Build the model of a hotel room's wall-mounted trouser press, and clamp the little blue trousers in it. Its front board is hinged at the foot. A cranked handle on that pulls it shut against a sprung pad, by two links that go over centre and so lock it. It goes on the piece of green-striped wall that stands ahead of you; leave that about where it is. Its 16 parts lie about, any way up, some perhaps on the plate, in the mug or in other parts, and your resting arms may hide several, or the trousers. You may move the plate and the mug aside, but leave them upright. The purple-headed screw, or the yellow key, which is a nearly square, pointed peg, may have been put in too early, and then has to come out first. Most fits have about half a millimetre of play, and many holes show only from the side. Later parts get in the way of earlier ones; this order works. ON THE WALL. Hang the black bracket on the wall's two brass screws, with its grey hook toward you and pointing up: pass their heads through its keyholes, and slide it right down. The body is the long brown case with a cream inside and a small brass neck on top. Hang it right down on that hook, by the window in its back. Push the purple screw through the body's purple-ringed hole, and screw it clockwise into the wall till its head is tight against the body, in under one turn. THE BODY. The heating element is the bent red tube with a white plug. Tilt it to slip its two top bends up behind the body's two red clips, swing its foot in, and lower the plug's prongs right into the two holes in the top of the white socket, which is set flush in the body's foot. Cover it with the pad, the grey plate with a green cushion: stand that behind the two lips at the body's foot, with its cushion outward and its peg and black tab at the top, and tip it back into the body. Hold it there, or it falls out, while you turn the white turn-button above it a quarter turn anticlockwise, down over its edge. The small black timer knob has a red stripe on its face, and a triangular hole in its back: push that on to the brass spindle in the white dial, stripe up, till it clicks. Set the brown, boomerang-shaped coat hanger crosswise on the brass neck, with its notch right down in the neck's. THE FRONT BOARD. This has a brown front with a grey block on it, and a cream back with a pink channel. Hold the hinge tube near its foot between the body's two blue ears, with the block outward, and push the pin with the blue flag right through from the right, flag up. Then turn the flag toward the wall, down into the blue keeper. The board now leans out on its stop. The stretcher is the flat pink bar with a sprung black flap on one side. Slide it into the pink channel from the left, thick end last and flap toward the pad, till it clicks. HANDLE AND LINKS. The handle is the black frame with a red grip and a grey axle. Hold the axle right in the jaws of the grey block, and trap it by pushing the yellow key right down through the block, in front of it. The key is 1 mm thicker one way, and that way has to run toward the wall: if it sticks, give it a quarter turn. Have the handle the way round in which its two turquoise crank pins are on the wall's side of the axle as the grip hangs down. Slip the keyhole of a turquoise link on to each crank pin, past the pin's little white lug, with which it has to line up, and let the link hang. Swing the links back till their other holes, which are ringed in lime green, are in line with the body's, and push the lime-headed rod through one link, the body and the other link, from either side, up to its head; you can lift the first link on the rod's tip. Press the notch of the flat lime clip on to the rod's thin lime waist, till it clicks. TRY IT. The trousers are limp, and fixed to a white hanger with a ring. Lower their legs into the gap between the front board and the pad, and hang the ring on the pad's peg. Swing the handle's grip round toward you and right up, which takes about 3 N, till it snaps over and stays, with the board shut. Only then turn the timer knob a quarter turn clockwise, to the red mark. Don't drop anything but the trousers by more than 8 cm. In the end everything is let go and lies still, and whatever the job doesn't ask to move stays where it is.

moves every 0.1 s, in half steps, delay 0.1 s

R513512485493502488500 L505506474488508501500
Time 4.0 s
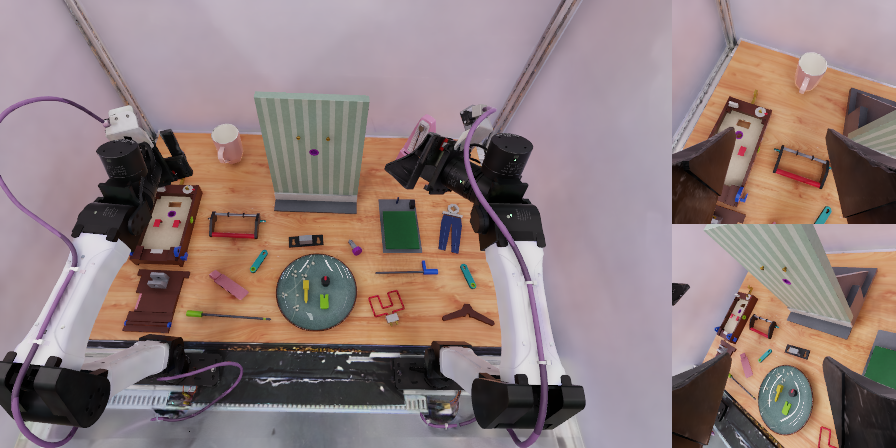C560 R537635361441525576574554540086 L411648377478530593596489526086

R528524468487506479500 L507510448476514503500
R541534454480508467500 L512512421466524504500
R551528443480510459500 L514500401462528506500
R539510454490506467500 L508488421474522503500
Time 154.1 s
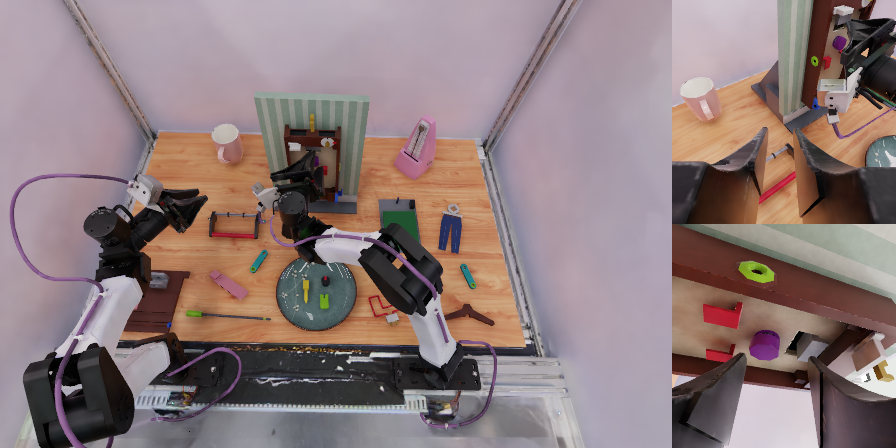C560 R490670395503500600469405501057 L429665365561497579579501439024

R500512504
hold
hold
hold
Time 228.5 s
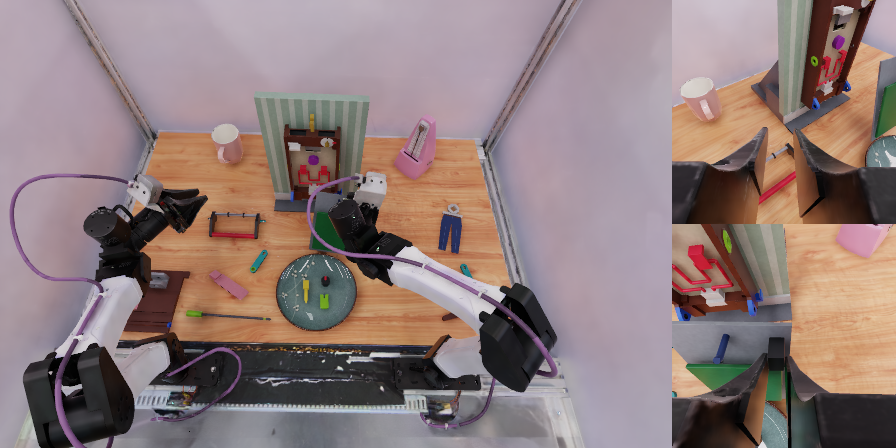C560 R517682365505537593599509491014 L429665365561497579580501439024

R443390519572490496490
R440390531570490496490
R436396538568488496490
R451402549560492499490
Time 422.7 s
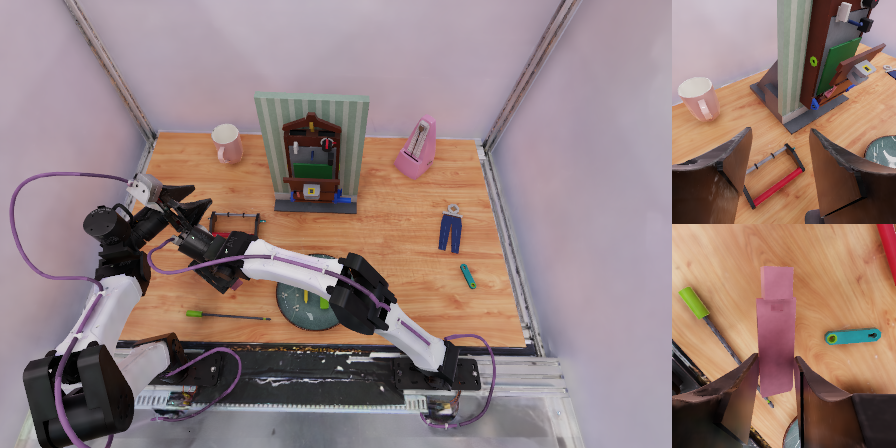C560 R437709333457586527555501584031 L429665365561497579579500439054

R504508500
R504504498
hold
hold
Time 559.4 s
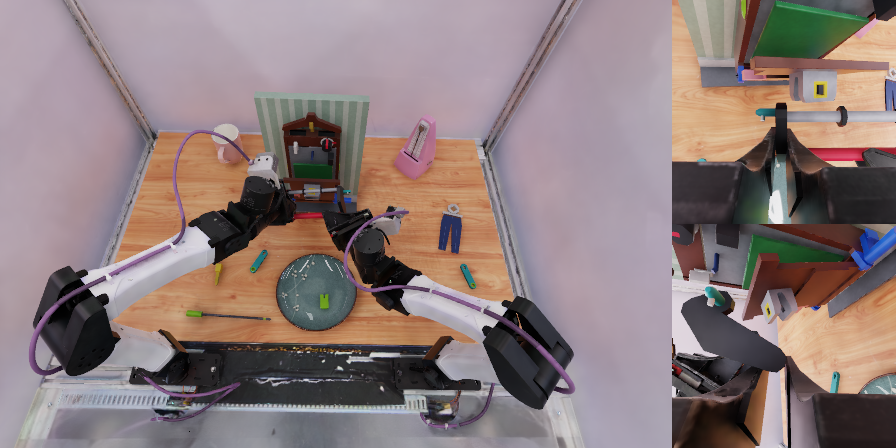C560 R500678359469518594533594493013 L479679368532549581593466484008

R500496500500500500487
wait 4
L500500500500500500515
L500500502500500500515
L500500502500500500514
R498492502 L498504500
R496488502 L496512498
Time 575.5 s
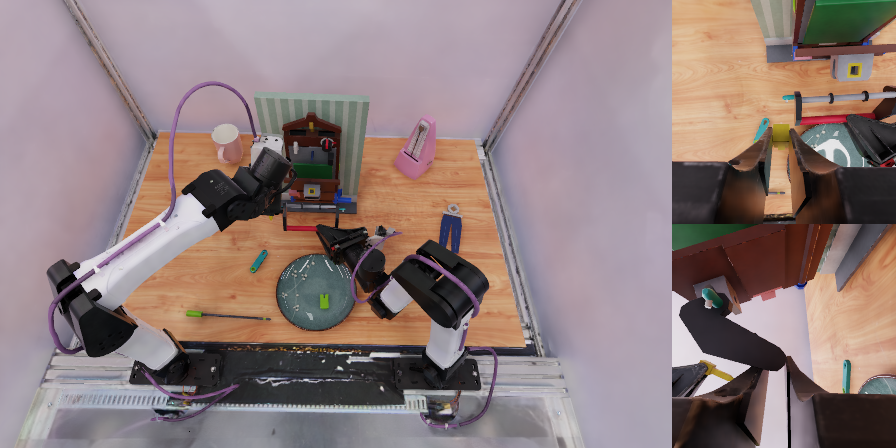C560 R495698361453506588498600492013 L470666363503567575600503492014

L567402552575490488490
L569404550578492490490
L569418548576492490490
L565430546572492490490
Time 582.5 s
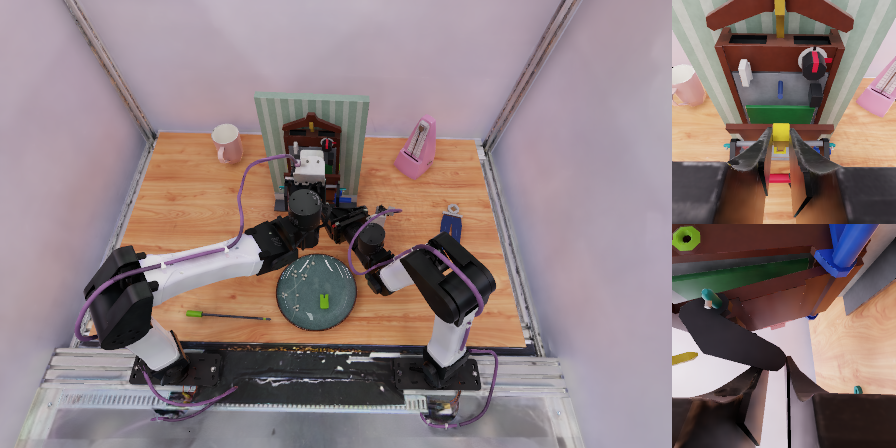C560 R496694375454509588499599490013 L491659376503506600600500497015

R501496518
R499498516
R499498518
R499498516
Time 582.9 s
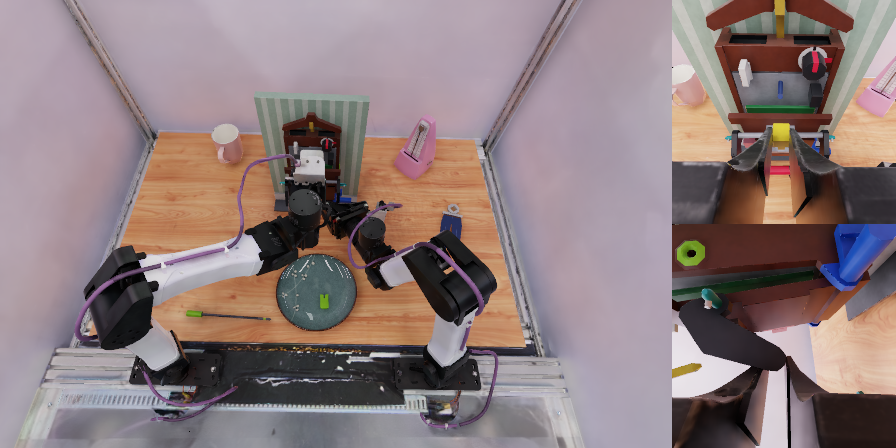C560 R496693377454509588499599489013 L491659376503506600600500497015

R499500514
R499500514
R499500512
R500500508
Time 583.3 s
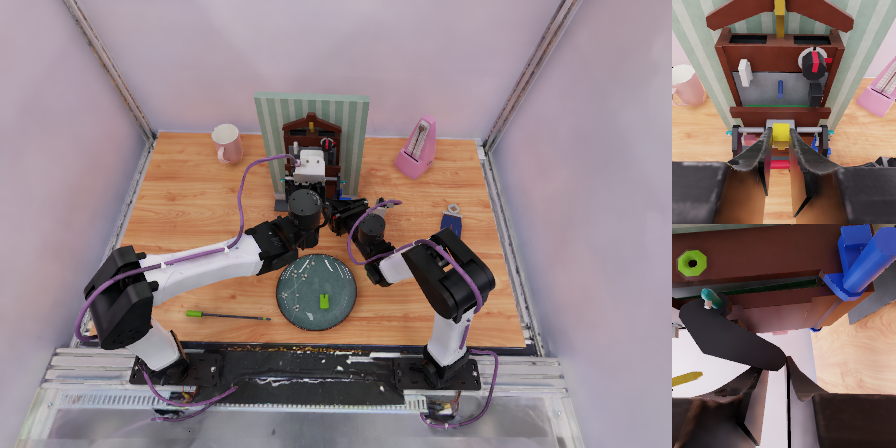C560 R496693379453509588499599489013 L491659376503506600600500497015

R500500508
R500500508
R500500508
R500500508
R500498506
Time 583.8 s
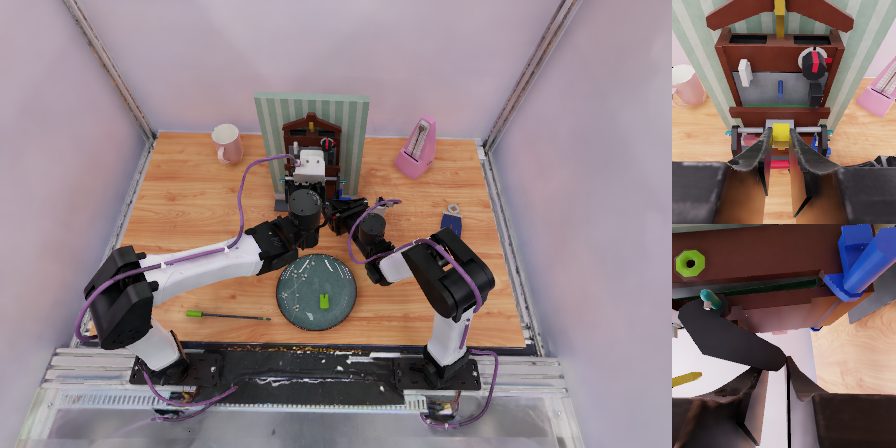C560 R496693379453509588499599489013 L491659376503506600600500497015

R500498506
R500496504
R500496502
R502496502
R502496502
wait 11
R500498494
R497498488
R497500480
R499500474
R502502470
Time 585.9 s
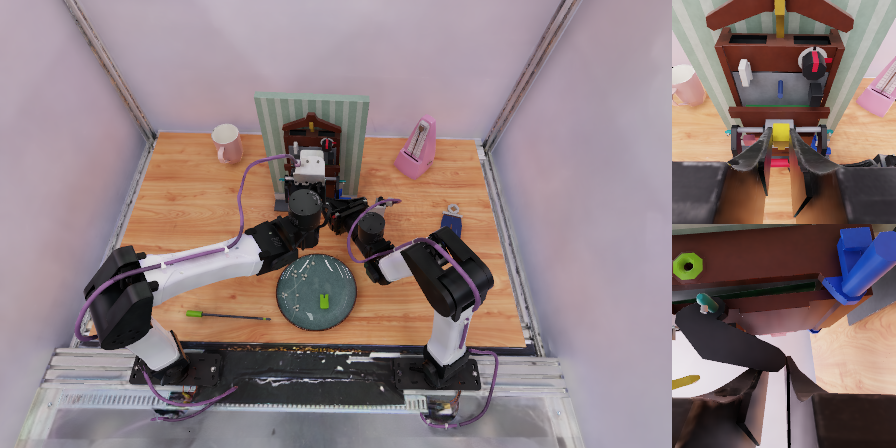C560 R495694380453510588500599489013 L491659376503506600600500497015

R502504466
R502504462
R502506458
R499506454
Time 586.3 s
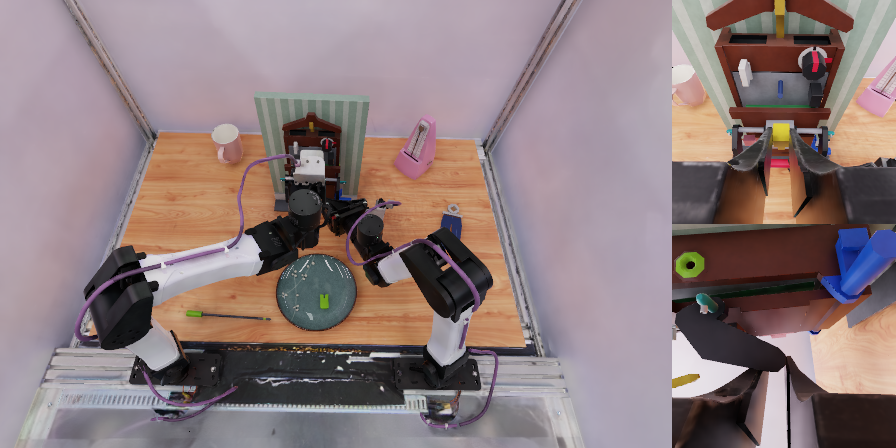C560 R496694379456509589500599490013 L491659376503506600600500497015

R499508454
R500506458
R500506464
R500504466
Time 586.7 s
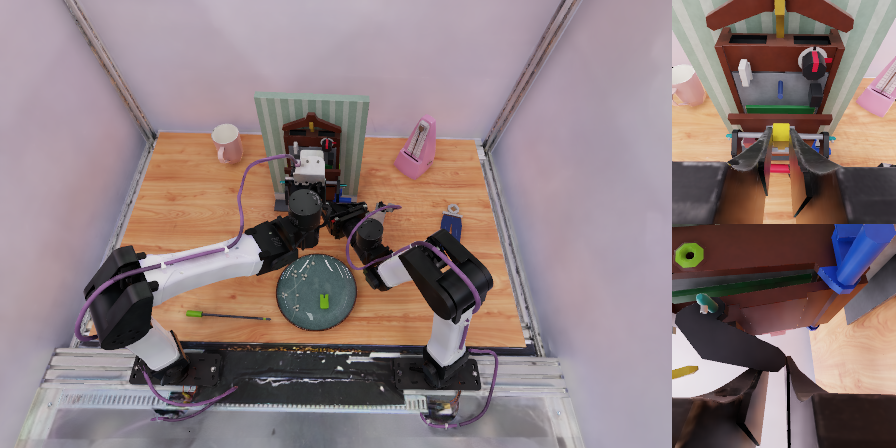C560 R496694377456509589500600490013 L491659376503506600600500497015

R500504466
R500504466
R500504468
R498504472
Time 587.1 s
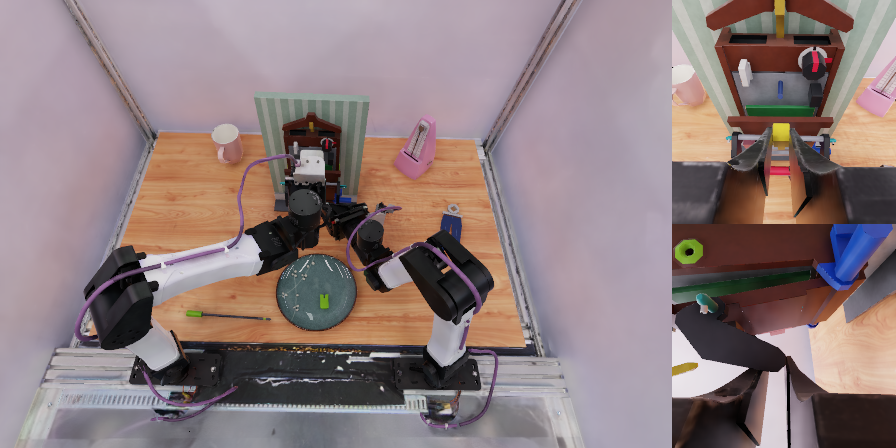C560 R496694376456509589500599490013 L491659376503506600600500497015

R499500484
R500498492
hold
hold
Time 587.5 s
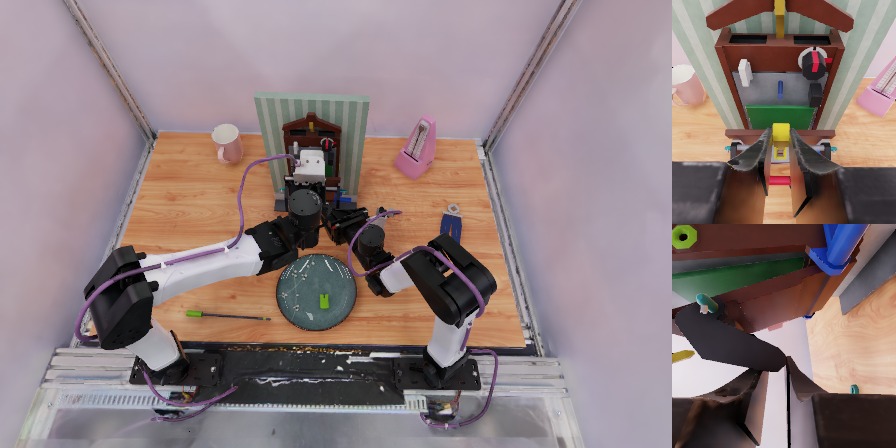C560 R496695373455510589500599489013 L491659376503506600600500497015

R498496500
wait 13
L500506500
L500512498504500500490
L500518498
L500520498506500500490
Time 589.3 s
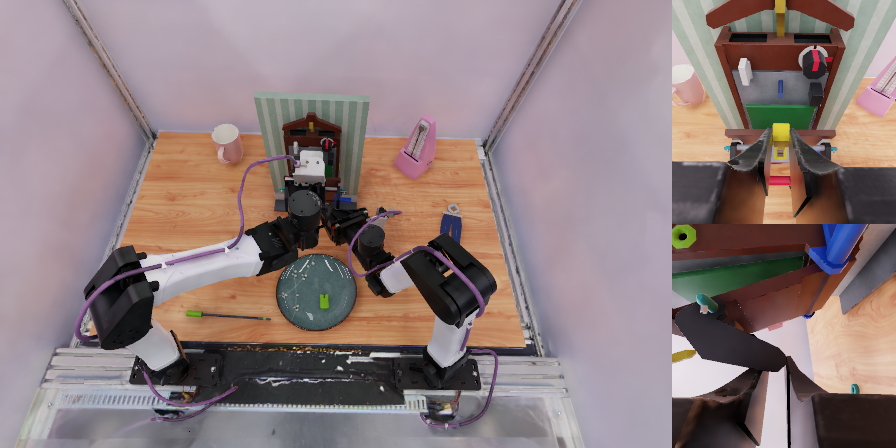C560 R496695373454510588500599489013 L491660376503506600600500497015

L502510500
L504508500506500498490
L504508498508500498490
L502508498506500500490
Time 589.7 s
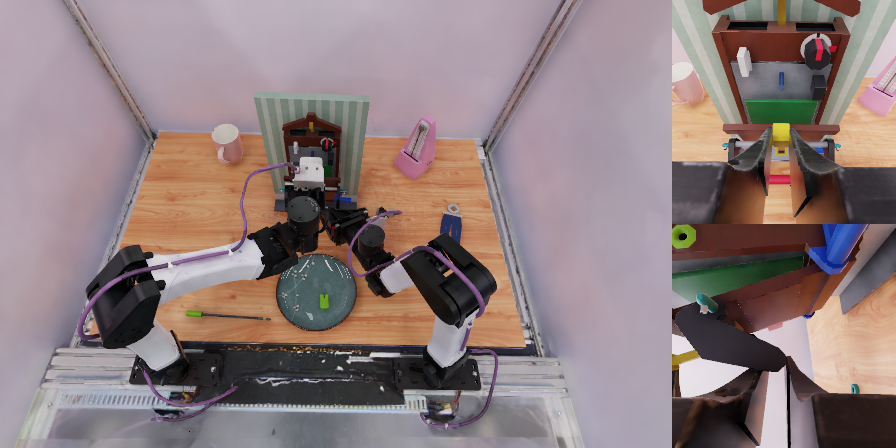C560 R496695373454510588500599489013 L491662375503504600600500497015

L502506498
hold
L500496500
hold
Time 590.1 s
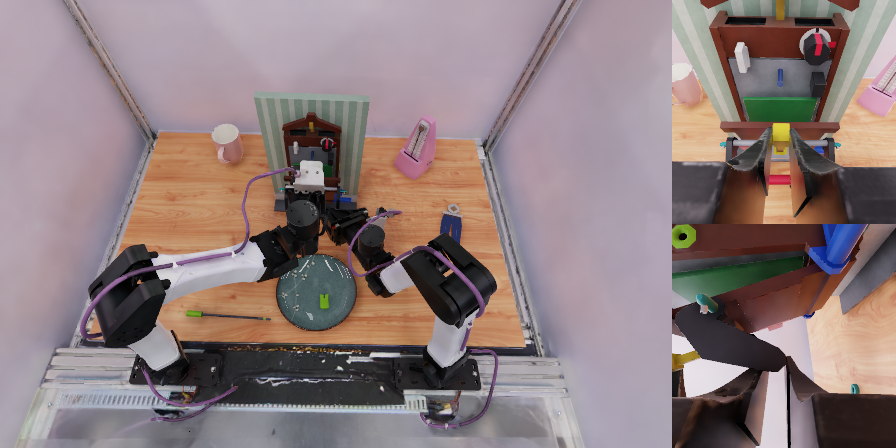C560 R496695373454510588500599489013 L491663375503503600600500497015

hold
hold
hold
hold
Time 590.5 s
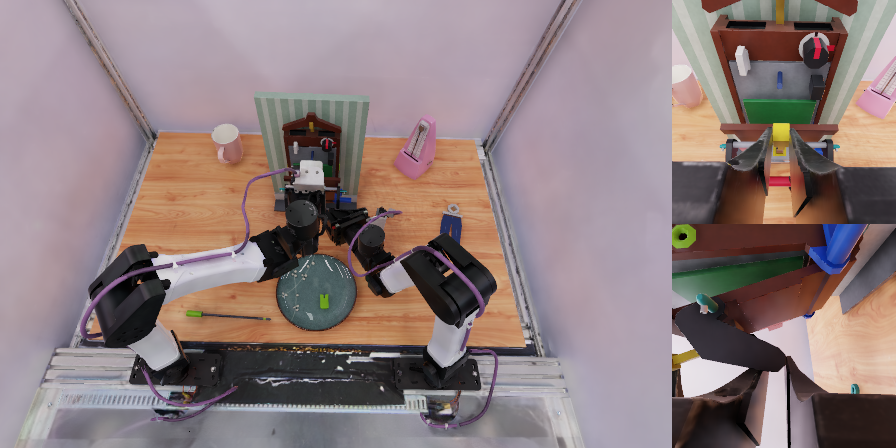C560 R496695373454510588500599489013 L491663375503502600600499497015

hold
hold
hold
L498502500
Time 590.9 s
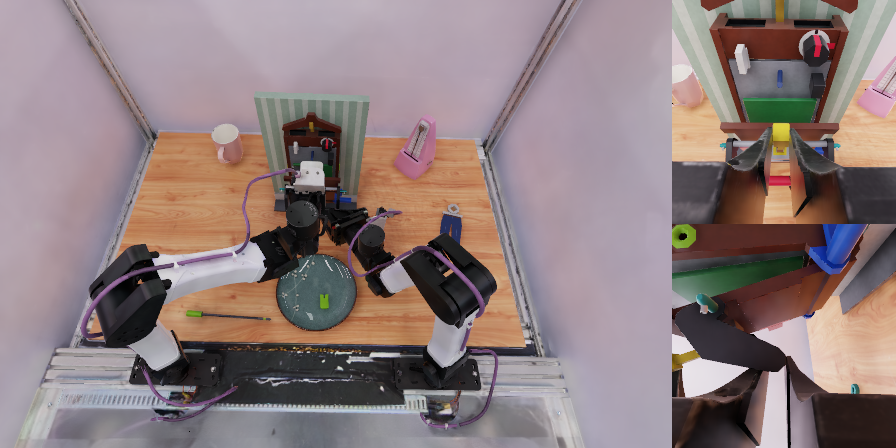C560 R496695373454510588500599489013 L491663375503502600600500497015

L498504502
L498506502
L498508504
L498504502
L498502502
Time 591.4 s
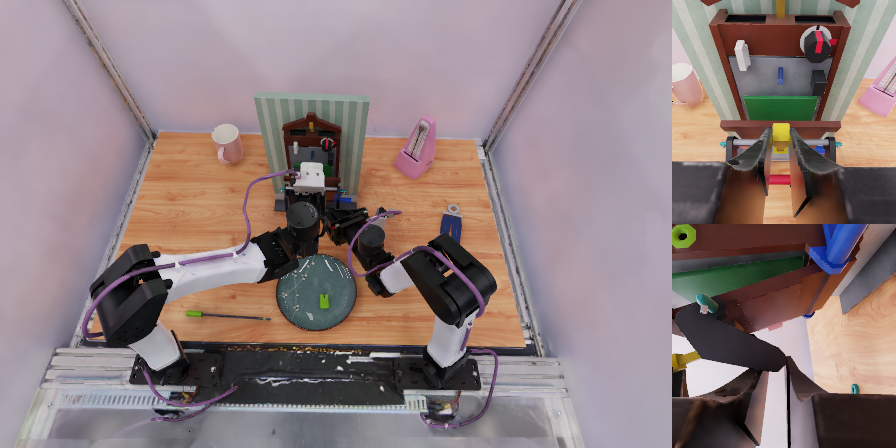C560 R496695373454510588500599489013 L491664375503502600600500497015

hold
L498498504
L498498504
hold
hold
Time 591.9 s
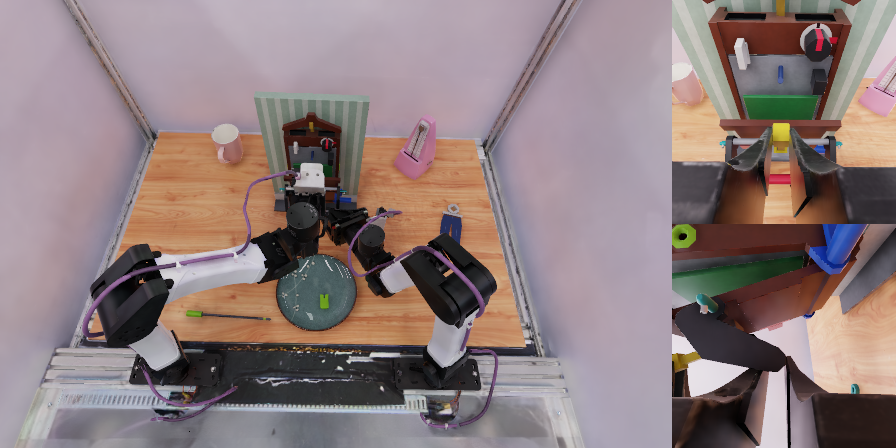C560 R496695373454510588500599489013 L491664375503502600600500497015

hold
L502502502498500498490
L500506504
L500508504
L500510506496502498490
L498510506
L498512508494502498490
L498512506494502498490
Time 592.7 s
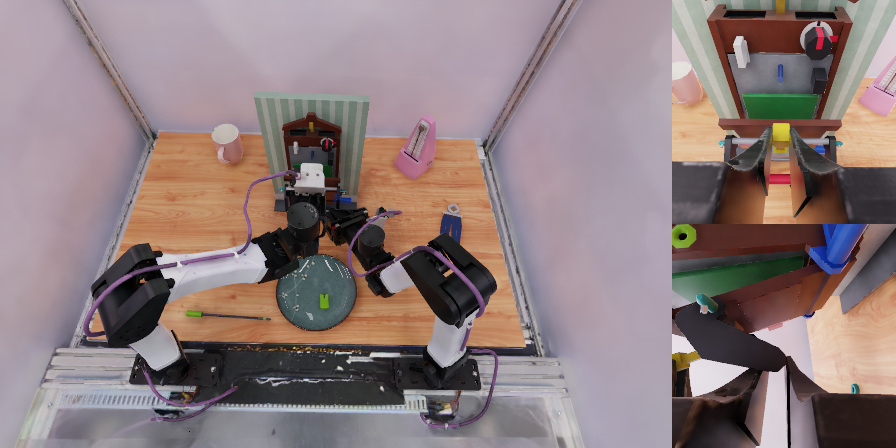C560 R496695373454510588500599489013 L491665375503502600600500497015

L498510506
L500506504
L500506504
L500504504
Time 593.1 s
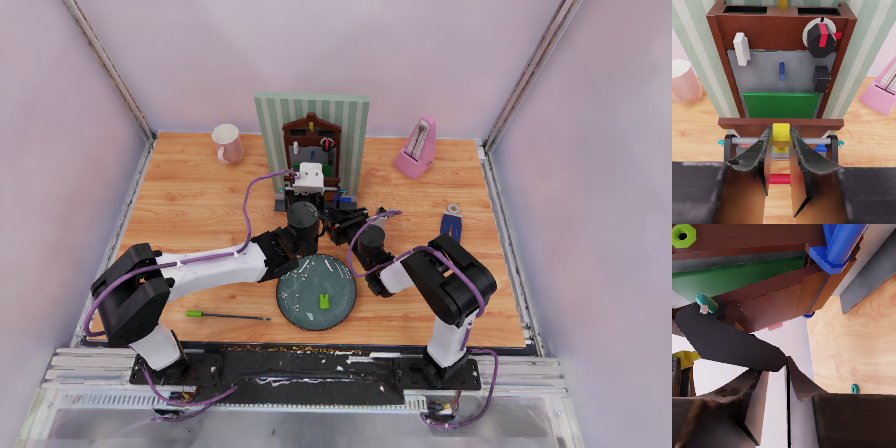C560 R496695373454510588500599489013 L490666376503504600600499497015

L500504504
hold
hold
hold
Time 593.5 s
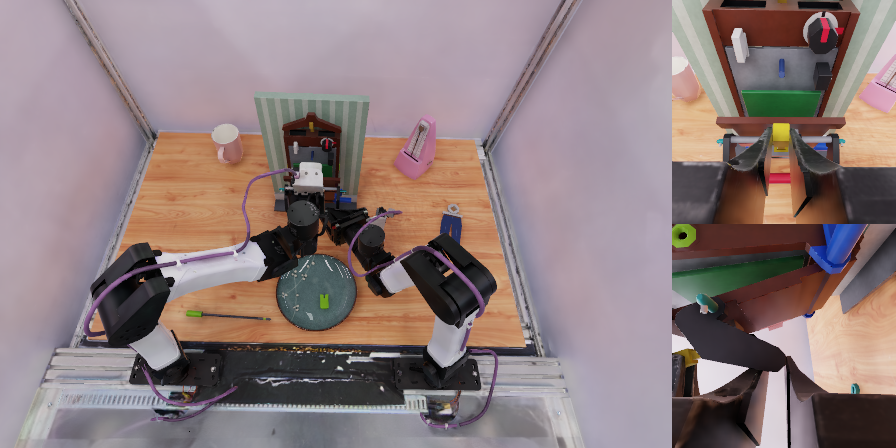C560 R496695373454510588500599489013 L490667376504505600600500497015

L502494500
L502494500
L502494500
L502494500
